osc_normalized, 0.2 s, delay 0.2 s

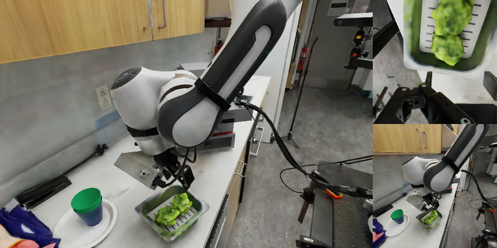R 522 194 128, -9 -28 -96, 100 -7 -7, 72. Camera 241 512 545, 53 -70 -47, -80 -59 -3

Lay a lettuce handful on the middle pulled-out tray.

[-0.002, 0.018, -0.031, 0.027, -0.022, -0.027, -0.63]
